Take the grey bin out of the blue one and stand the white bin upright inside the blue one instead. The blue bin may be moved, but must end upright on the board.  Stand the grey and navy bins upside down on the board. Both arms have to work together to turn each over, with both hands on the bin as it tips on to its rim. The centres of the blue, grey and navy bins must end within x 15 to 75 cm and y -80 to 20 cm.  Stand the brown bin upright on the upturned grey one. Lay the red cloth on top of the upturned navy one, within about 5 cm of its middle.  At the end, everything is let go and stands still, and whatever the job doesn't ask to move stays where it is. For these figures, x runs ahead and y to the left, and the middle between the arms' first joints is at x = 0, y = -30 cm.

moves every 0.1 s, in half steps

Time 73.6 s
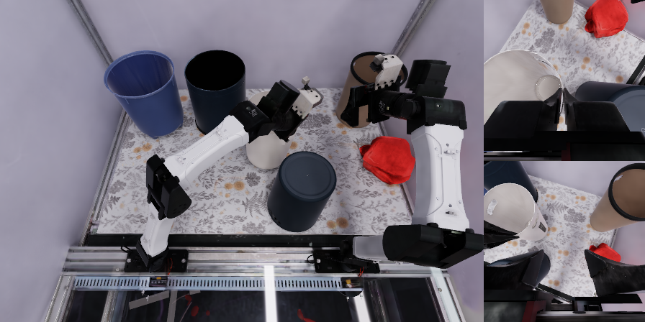C560 R579634370471560574594502535090 L540654367564562545552508415005

L496446498506498496496
L481408492509494493496
L469374485515490489496
L455346477521488485496
L446334474525484482496
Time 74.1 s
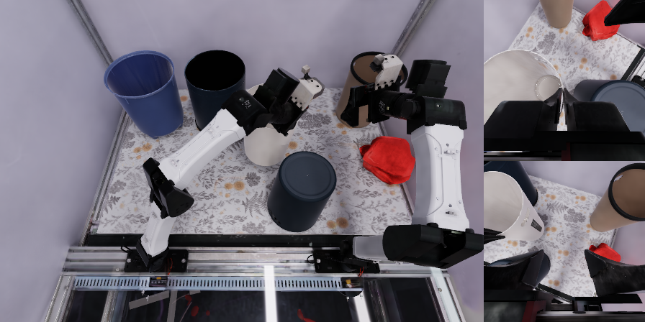C560 R579634370471560574594502535090 L537642365564562546552508415005

L429330467526480483496
L438352471522484483496
L432336466529482477496
L447366476524486479496
L436360472526484478496
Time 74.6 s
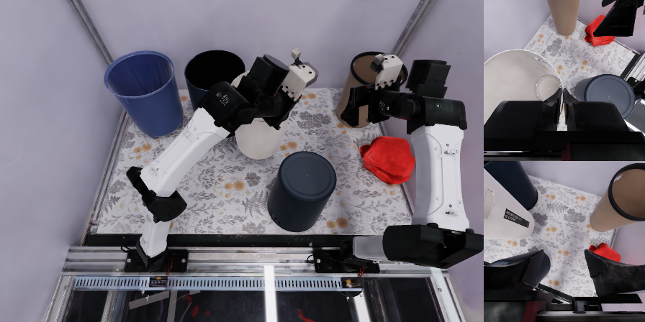C560 R579634370471560574594502535090 L529625360564556553557512419005

L426344470529482475496
L438368477529484477496
L423346471533482472496
L439370480529486475496
L429362478532484474496
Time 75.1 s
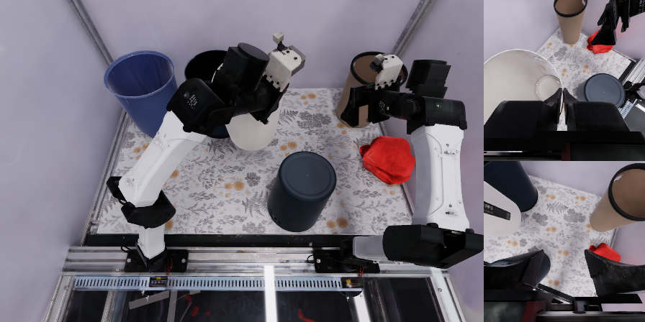C560 R579634370471560574594502535090 L521612355564548560561515422005

L414356482537482474496
L428376490532484479496
L409358489540482475496
L394348496544480477496
L409372502541482480496
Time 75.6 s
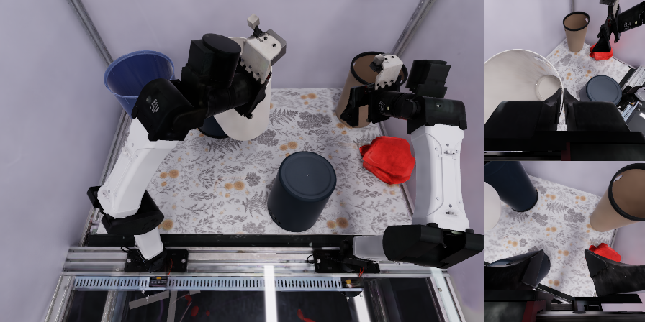C560 R579634370471560574594502535090 L510597352564536567566519427005

L394364511542478481496
L396378518541478484496
L394384526542480487496
L392394532541480489496
L420410517534486490496
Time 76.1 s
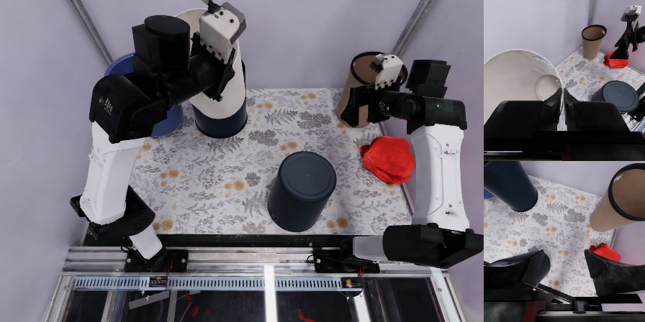C560 R579634370471560574594502535090 L493586357556526579574526438005

L426414517533488492496
L427418525535490493496
L417420535535488495496
L430426528533490494496
L430422528534490496496
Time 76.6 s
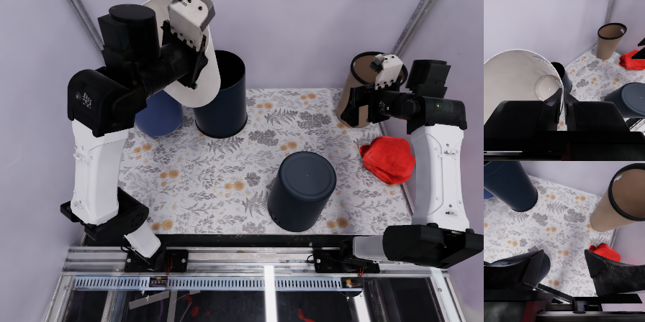C560 R579634370471560574594502535090 L479584364548524584579530446005

L435420528536494497496
L424420534538492498496
L437424528536492497496
L440428532535492499496
L443428533534494501496
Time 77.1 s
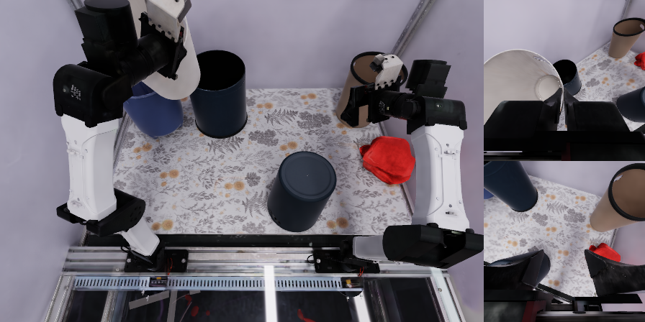C560 R579634370471560574594502535090 L467583371543523587581534451005

L433430542535494504496
L444430536534494501496
L445440545533494505496
L454446548531496504496
L455448553531498504496
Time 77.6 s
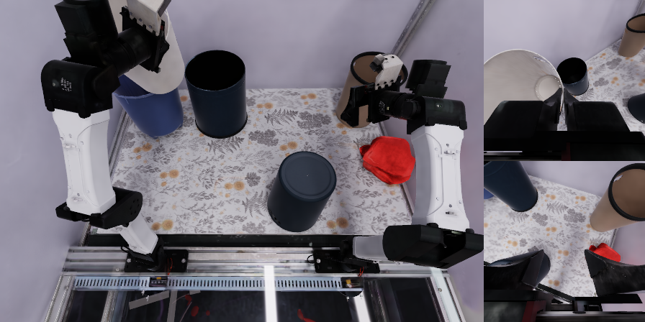C560 R579634370471560574594502535090 L456583377538523590582536456005

L461448549529496503496
L467452543528496505496
L477452536526498504496
L477446530529500503496
L474442526529498503496
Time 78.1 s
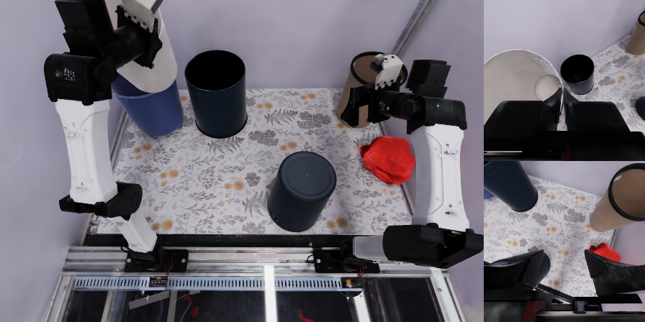C560 R579634370471560574594502535090 L451587383536525590583536457005

L478440523531498504496
L483438521531498504496
L485440520529500503496
L485442522529498503496
L482446523528498505496
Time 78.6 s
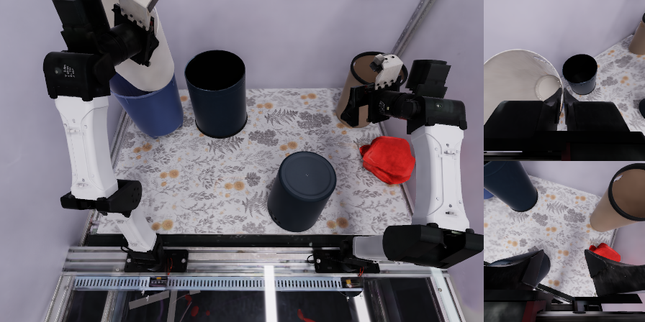C560 R579634370471560574594502535090 L448588386535525590583536458005

L484444517526498504496
L488444514526498504496
L490444513527498502496
L491448507524498503496
L492446503524498503496
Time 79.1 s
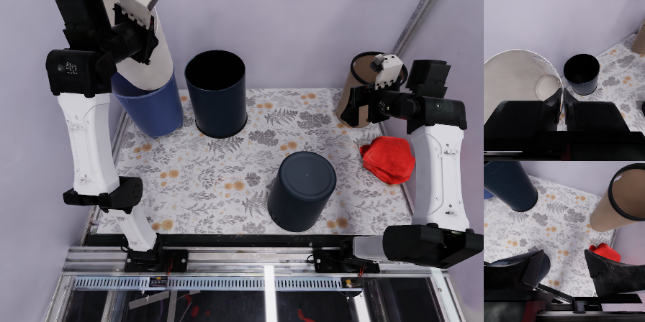C560 R579634370471560574594502535090 L447588388534526590583537458005

L492438499527498502496
L492438499527498502496
L492440499527498502496
L494444498525500502496
L497454497522500500496
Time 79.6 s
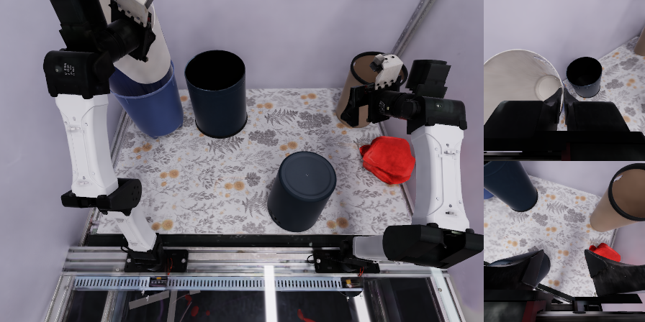C560 R579634370471560574594502535090 L446584388534520592583541461005

L499464497515500500496
L500482504509500499496
L503498510
L502510512
L501514509
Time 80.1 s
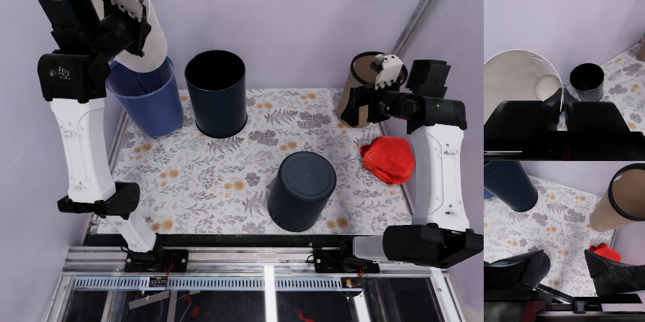C560 R579634370471560574594502535090 L446579387534513593583543464005

L501516509494500500496
L501514509494500500496
L501514509
L500514504
L499516497494500500496
L499510493
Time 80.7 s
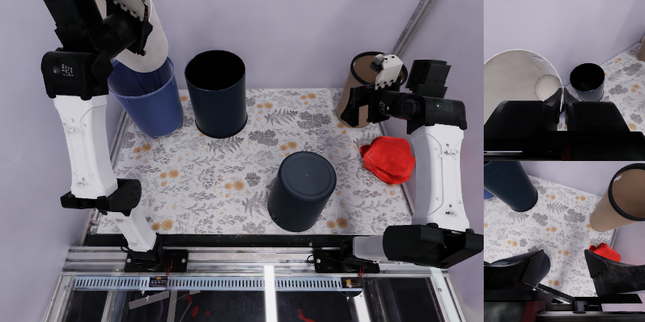C560 R579634370471560574594502535090 L446580389534514593583543464005

L500508494
L500496489
L500490489
L499486487
L500488489
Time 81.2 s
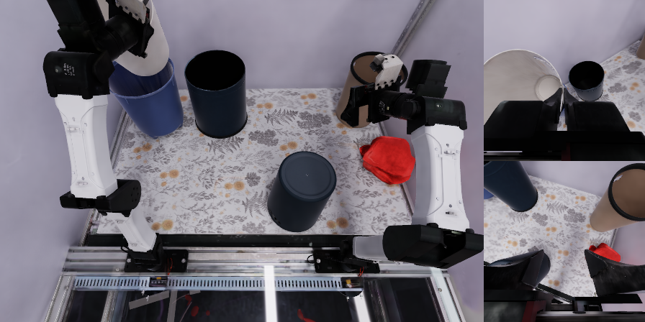C560 R579634370471560574594502535090 L446582389534516593582542463005

L499490491
L501496498
L500502504
L501506509
L501506509
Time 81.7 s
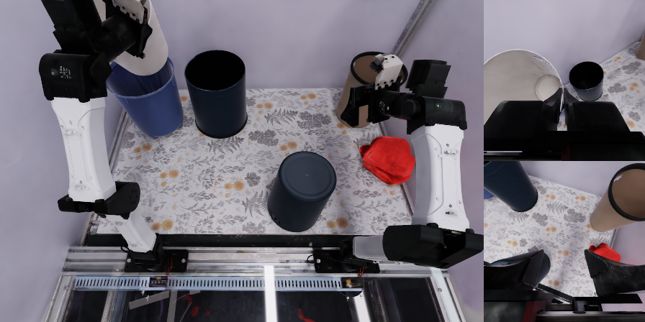C560 R579634370471560574594502535090 L446581387534515593583543463005

L501502507
L502500505
L502500505
L493512517496500498496
L485524526493500497496
L475532535491498496496
L470538542488498497496
L468548547486498497496
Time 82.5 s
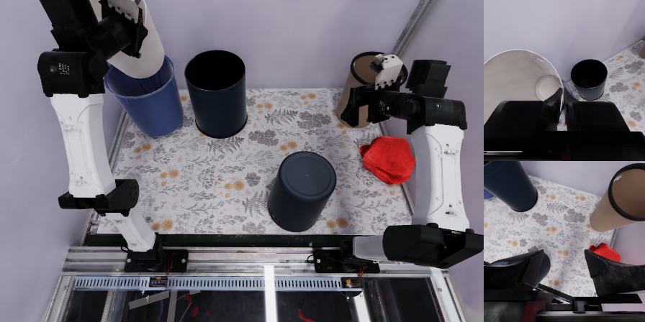C560 R579634370471560574594502535090 L442583390532517593584541464005

L467556554483498495496
L470568553481498494496
L473574551478500495496
L479582547474500494496
L484584550474502494496
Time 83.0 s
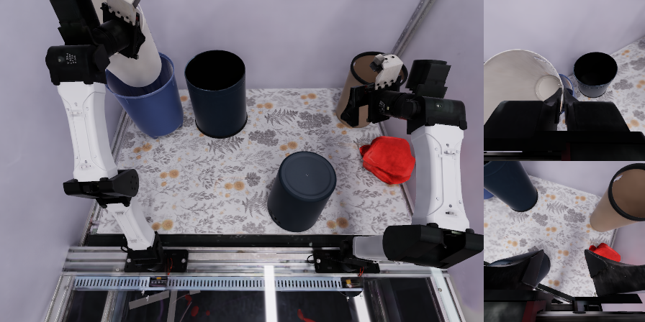C560 R579634370471560574594502535090 L434595401529526592586535463005

L489594547472502495496
L492598540470502494496
L497578524474502494496
L497582524473502493496
L497596529470502494496
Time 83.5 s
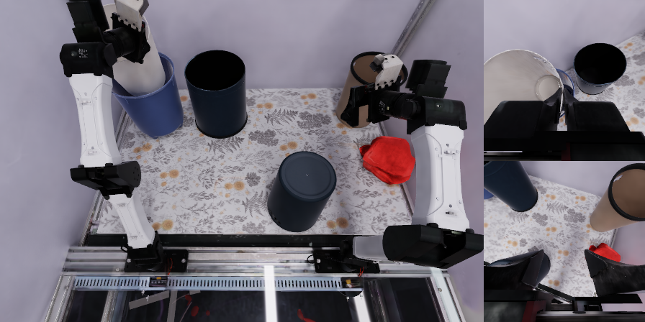C560 R579634370471560574594502535090 L432608409530536588587528459005

L498596527470502494496
L498602527468502494496
L497602524469502492496
L497594523471502492496
L498598521469500492496
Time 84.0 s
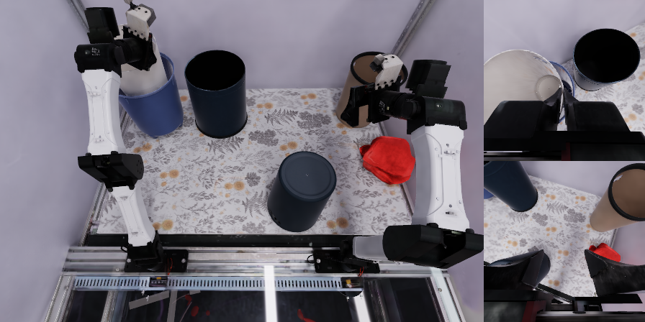C560 R579634370471560574594502535090 L430623416531547583587520456005

L499602519469500492496
L501592513471500492496
L501590507471500492496
L504590506472500495496
L506584502472500495496
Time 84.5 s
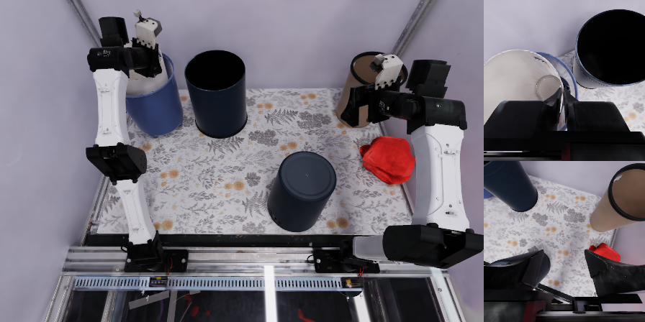C560 R579634370471560574594502535090 L429636421532555577588514455005

L505576498474498496496
L505570493476496497496
L505556489477496497496
L503546486481496499496
L501530487486496498496
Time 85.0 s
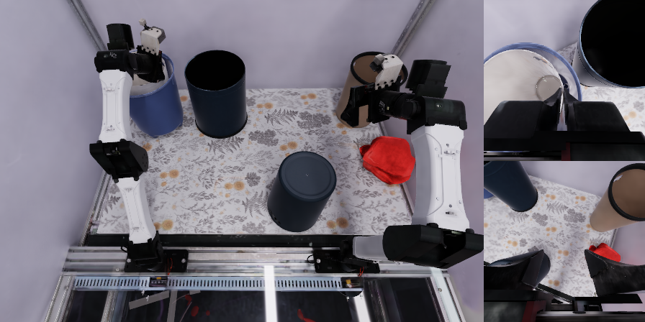C560 R579634370471560574594502535090 L429646423531560573589509454005

L500530489488496497496
L500532489488498497496
L502534490488498497496
L500514483491498496496
L500506485493498497496
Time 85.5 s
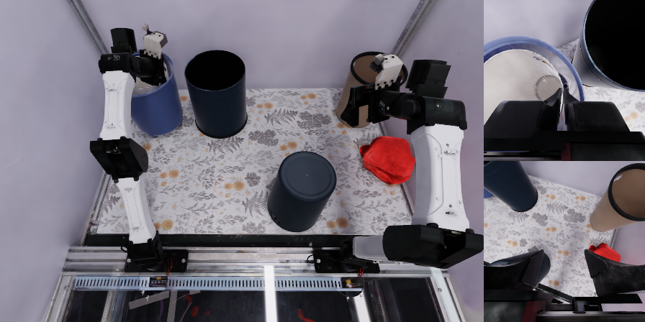C560 R579634370471560574594502535090 L429651425532562572589508454005

L499510482493498497496
L497512481493498497496
L497514481493498497496
L497512481491498496516
L497512481491498496516
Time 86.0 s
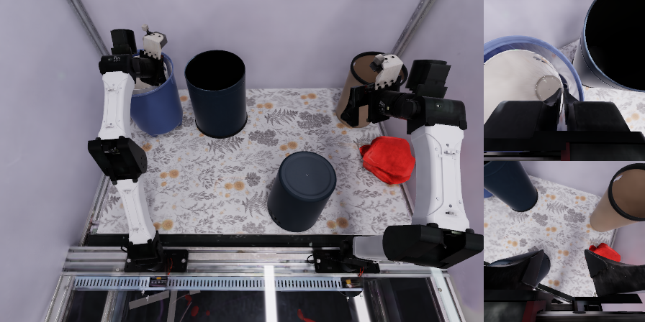C560 R579634370471560574594502535090 L428650425531560573589509455011

L499512480489498495515
L504520474484498496500
L506524470483498495500
L506522470483498495500
L506522470482498497500
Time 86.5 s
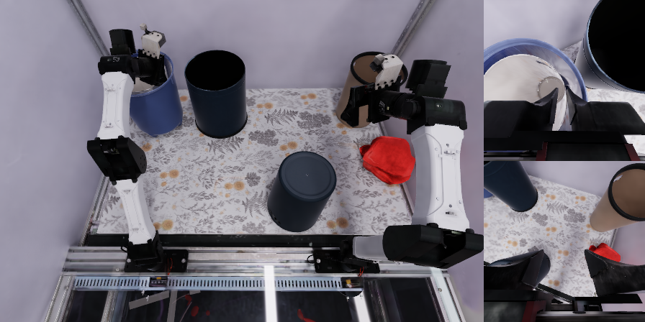C560 R579634370471560574594502535090 L427650426531560574589509455020

L506516474486498497500
L506516474486498497500
L505514478488500497500
L504512484490500498500
L504512491492500499500
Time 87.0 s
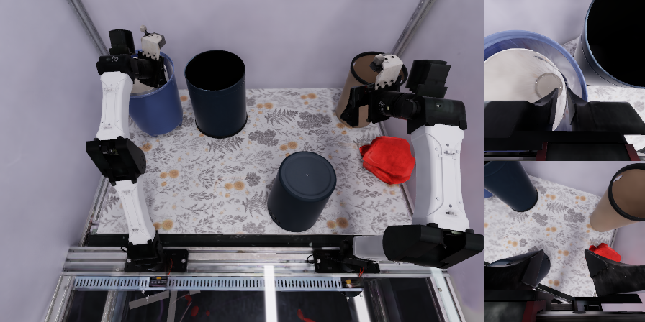C560 R579634370471560574594502535090 L428651423531563571589506456020

L503510497
L501506503
L499502508
L498504510
L498506510
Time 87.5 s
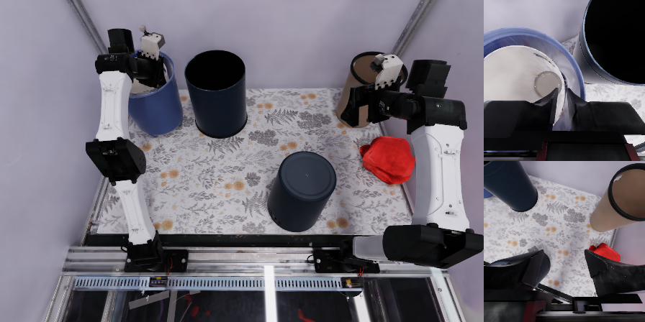C560 R579634370471560574594502535090 L428650421531564571590505456020

L498514510
L499518508
L499516508
L501516509
L500512506
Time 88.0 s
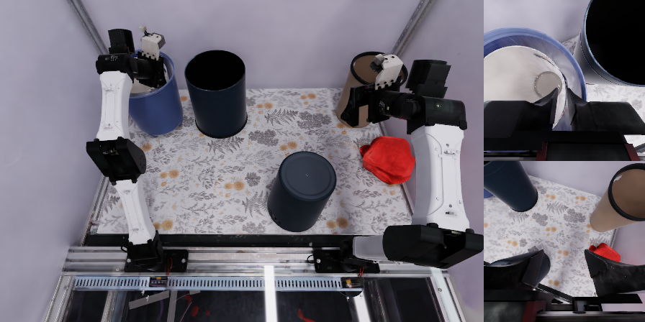C560 R579634370471560574594502535090 L428651422531564570590505456020

L500508504
hold
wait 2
L499486502505500498500
L499472502510500496500
L502448501516500493500
